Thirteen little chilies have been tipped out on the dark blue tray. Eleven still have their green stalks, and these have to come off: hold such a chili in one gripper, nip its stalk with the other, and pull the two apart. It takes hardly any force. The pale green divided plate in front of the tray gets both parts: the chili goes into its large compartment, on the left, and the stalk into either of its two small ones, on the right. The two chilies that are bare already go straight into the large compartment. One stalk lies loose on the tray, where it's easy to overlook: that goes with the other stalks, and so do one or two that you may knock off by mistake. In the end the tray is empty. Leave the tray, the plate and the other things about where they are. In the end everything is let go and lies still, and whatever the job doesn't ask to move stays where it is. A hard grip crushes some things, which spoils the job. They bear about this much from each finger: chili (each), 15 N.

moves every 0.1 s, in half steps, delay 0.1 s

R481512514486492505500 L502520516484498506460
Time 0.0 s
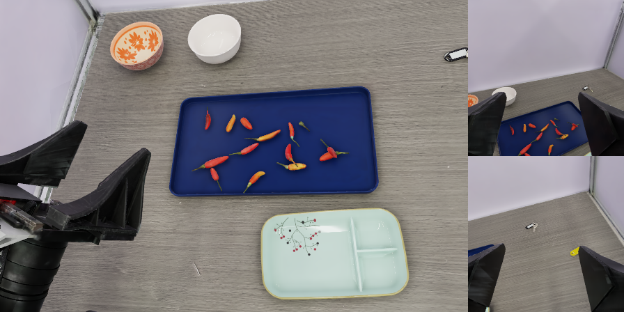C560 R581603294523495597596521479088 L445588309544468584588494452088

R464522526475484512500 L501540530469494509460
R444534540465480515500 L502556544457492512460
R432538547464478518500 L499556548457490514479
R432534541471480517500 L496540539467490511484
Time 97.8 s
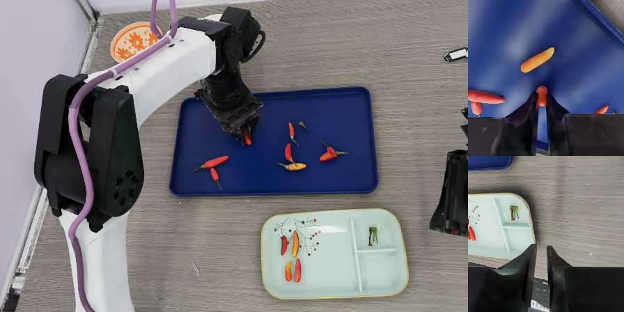C560 R537655302478590538596528490013 L464674355490599510583503555009

L546400435506502499500
L549422423506502499500
L548450413
L541468410
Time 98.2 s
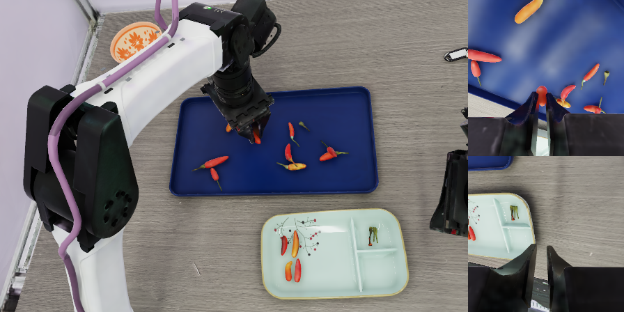C560 R537655302478590538596528490013 L472664346491599513585501552009

L536474418
L540470420504496500500
L545466423506498497500
L543466427508498497500
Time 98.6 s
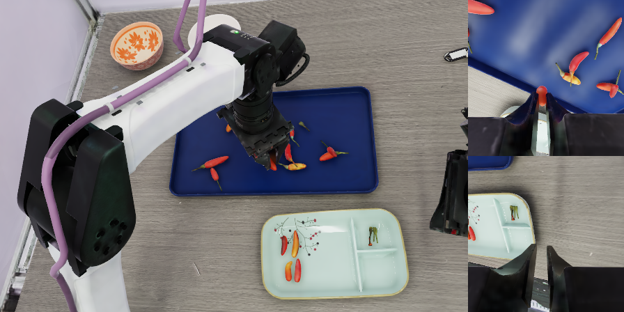C560 R537655302478590538596528490013 L478665333489599510586504551009

L547468427508496497500
L547470425508496497500
L543472429508496497500
L543472425506496497500
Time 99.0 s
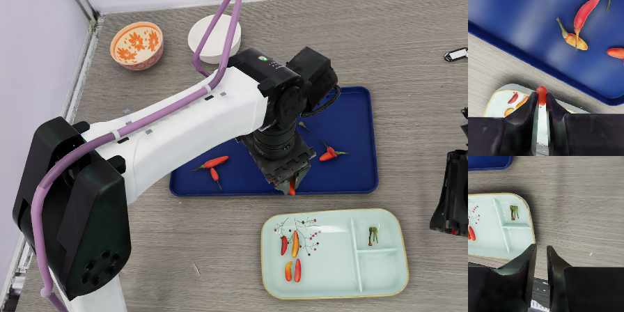C560 R537655302478590538596528490013 L486664321489599511587504550009

L543470425506494497500
L541472428506494497500
L539472424506494497500
L536474420504496500500
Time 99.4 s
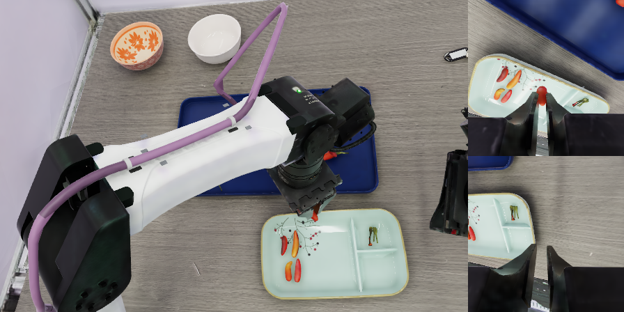C560 R537655302478590538596528490013 L494664310491599512587502549009

L533474422504496500500
L527488429
L520500442502494500500
L512510455502494502500
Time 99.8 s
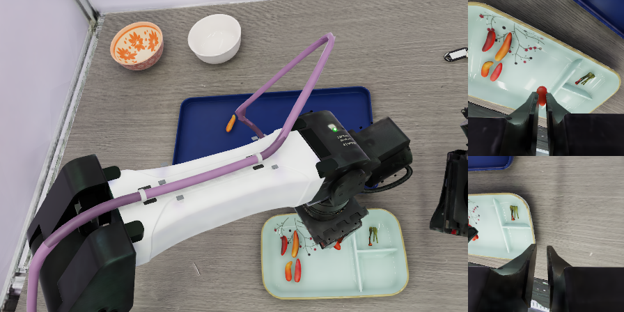C560 R537655302478590538596528490013 L500665299491599513588502548009

L513512465504494500500
L516508474504496498500
L510512483
L505514493
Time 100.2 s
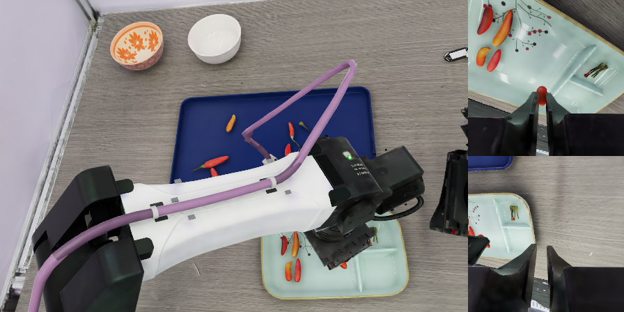C560 R537655302478590538596528490013 L502667295491599513587501549009

L502518498
L502518498
L502516498
L502514498
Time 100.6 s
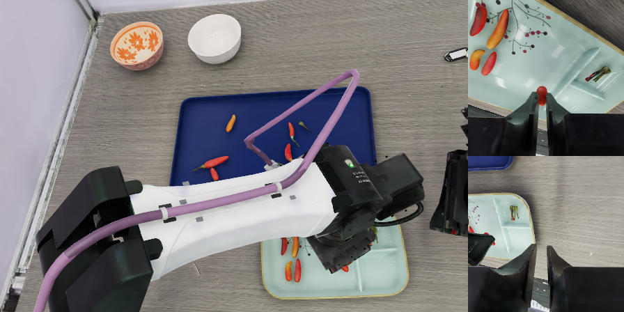C560 R537655302478590538596528490013 L502671295491599513587501550009

L500512496
L502508498
L500502496
hold
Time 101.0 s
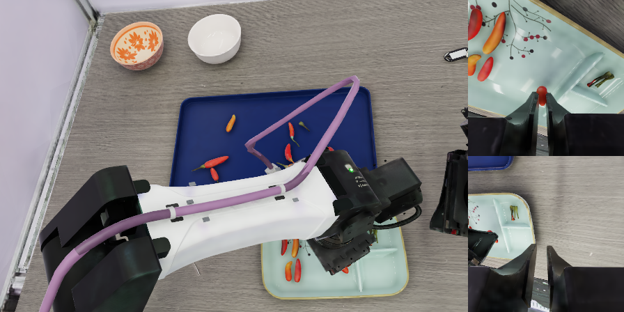C560 R537655302478590538596528490013 L502673295491599513587501550009

L500496496
L498496496
L498496496
L498496496
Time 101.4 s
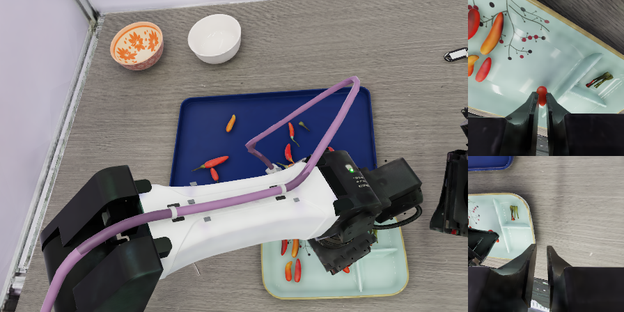C560 R537655302478590538596528490013 L502673295492599514587500550009

L498496496
L498496496
L496496498
L496496498
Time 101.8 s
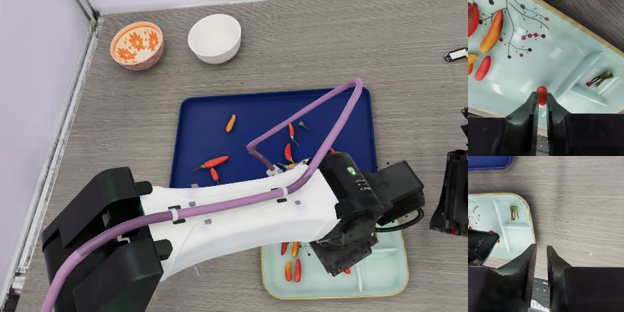C560 R537655302478590538596528490013 L503673294491599514587500550009

L496496498
L498496498
hold
hold
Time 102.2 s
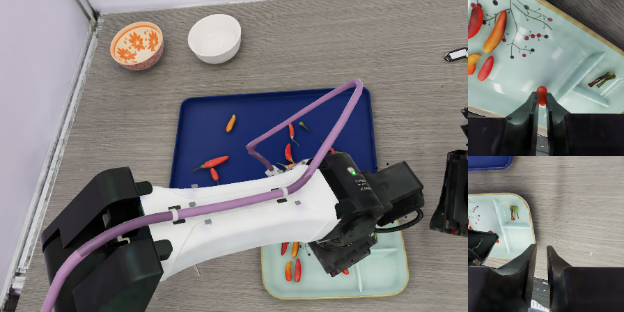C560 R537655302478590538596528490013 L502673294490599514587501550009

hold
L502496502
L502498502
L504498502
L504498502
L502498502
L502498502
L502498502
L504498502
L502498502
L502498502500500500508
L502496502500500500508
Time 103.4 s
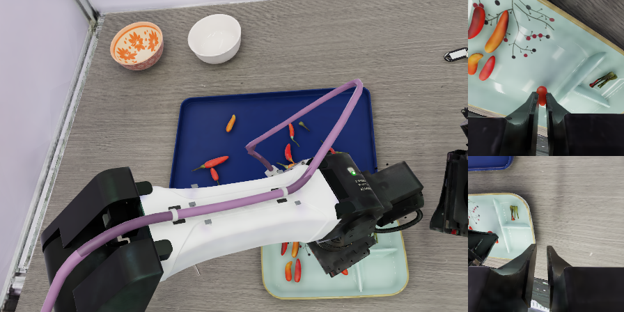C560 R537655302478590538596528490013 L502673294490599514587502550010

L502496502500500500507
L502496502
L500472504
L499450506
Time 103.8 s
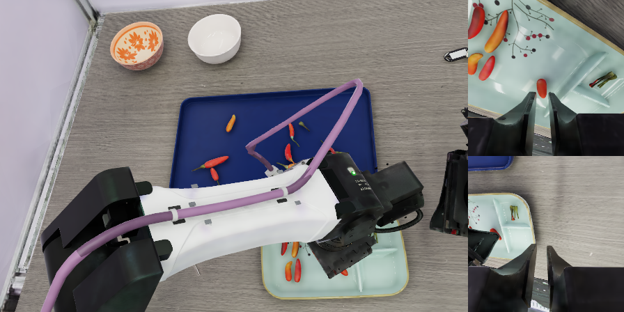C560 R537655302478590538596528490013 L502672294490599514587502550016

L484436526500510500500
L468430543500522500500
L456440548500526502500
L448462563500530502512
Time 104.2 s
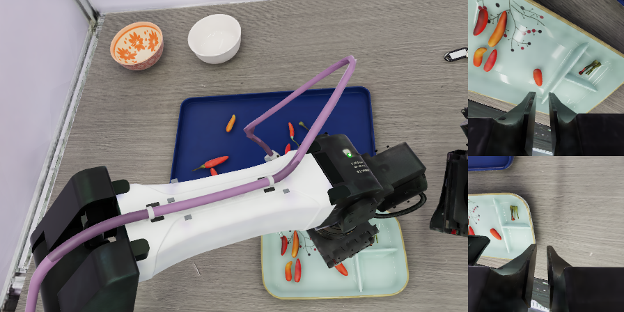C560 R537655302478590538596528490013 L501663299493599515589500546016

L444482568498534504512
L445496572498536504509
L443500576498538502500
L447500577500540500500
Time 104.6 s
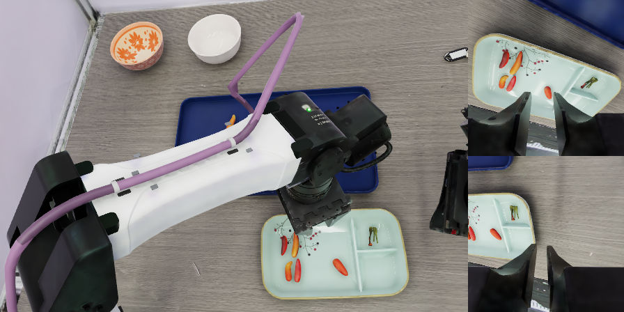C560 R537655302478590538596528490013 L492661309492599515594503535028

L453500577500542498500
L455502579500542496500
L460502580499544494500
L464502582501542492500
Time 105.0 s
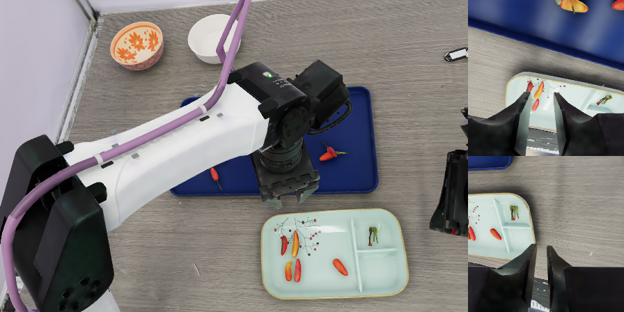C560 R537655302478590538596528490013 L482661320492599515598505520028

L466504586501542492500
L466510588499542494500
L468514585499542494500
L466516586499542494500
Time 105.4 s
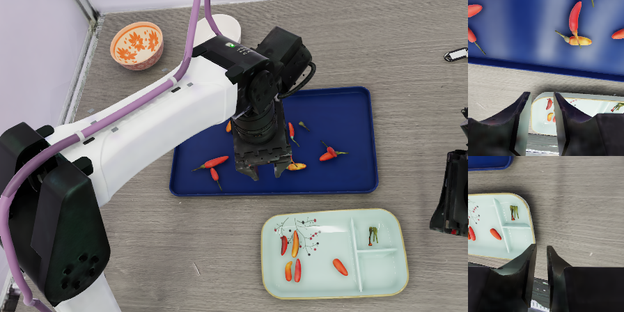C560 R537655302478590538596528490013 L475660332496599516600503505028

L464516584499544494500
L466512586499542494500
L464514588499542494500
L462516586499542494500
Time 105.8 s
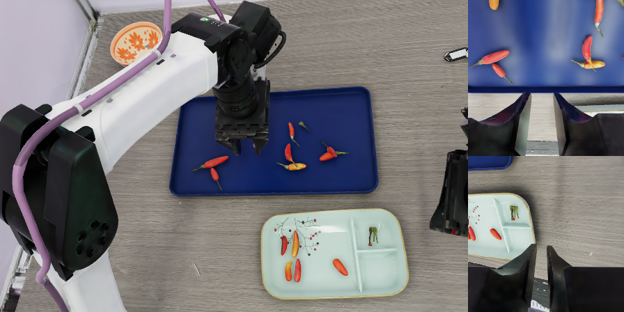C560 R537655302478590538596528490013 L468660344499599516599503489028

L463518576497540494500
L473518555498532496500
L480524542496528496500
L485528532496526496500
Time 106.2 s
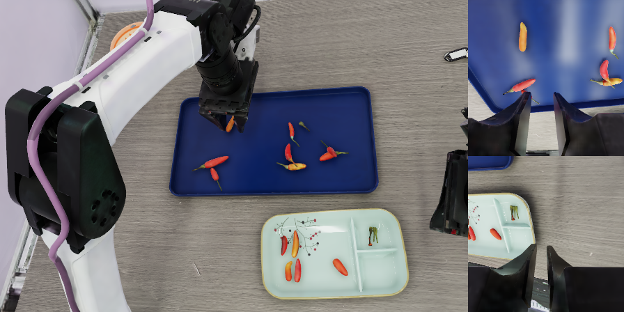C560 R537655302478590538596528490013 L462661354501598517597503475028

L485530534495522494500
L485532532495518494500
L487528531497516494500
L493524529499514494500
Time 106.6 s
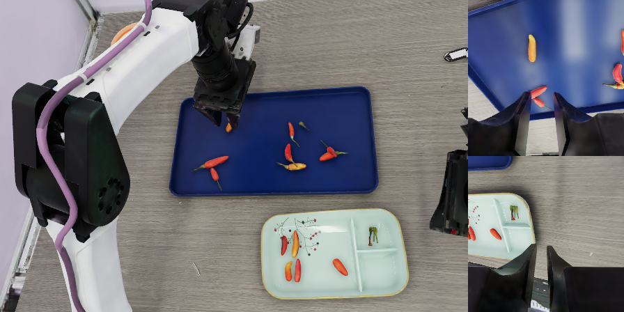C560 R537655302478590538596528490013 L459664357502599515595503468028

L497522526499512494500
L497522526499512492500
L497522528499510492500
L497524526499510492500
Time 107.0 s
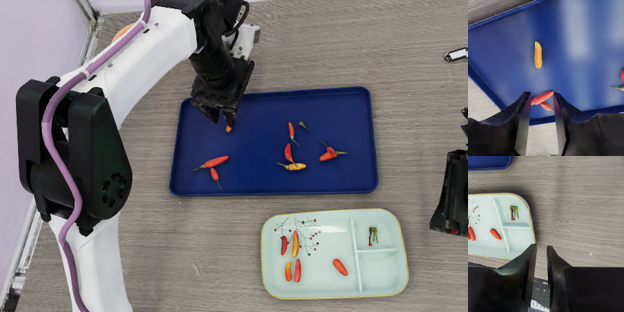C560 R537655302478590538596528490013 L458665359502599515593503463028

L500520522499508492500
L502518518499506492500
L506514516501504492500
L506514516501502494500
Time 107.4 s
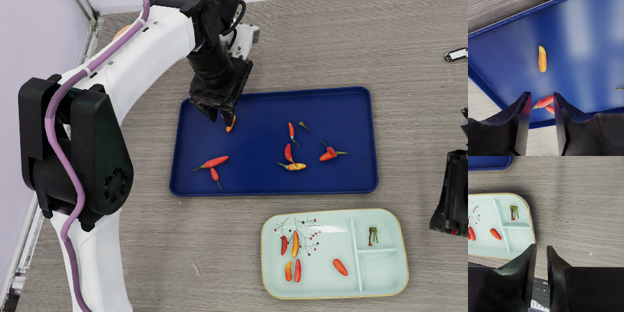C560 R537655302478590538596528490013 L457665360503599514592503461028

L503516514501502494500
L505514514501502494500
L503514514501502494500
L503512512
L503506508
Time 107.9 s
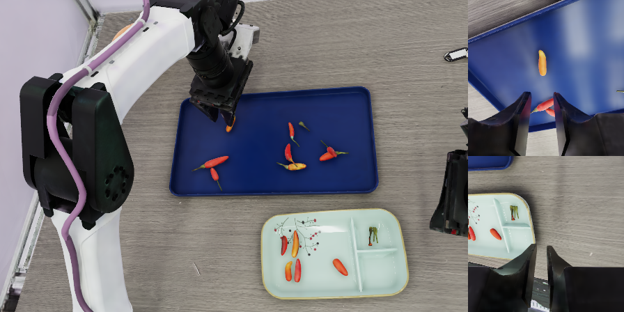C560 R537655302478590538596528490013 L457667361505599514592501461028

L505500506
L502498502
hold
hold
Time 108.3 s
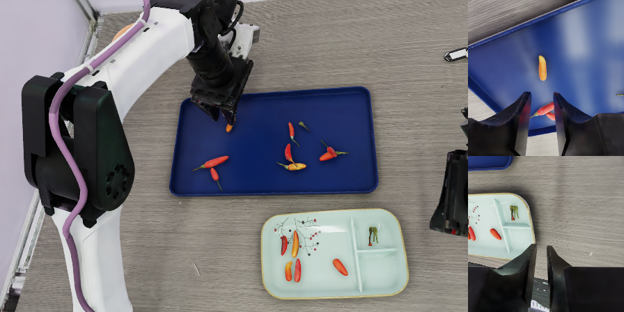C560 R537655302478590538596528490013 L458668362506599515592500460028

L505512508
L508522515
L508528519
L508528517
L505524510
L503518506
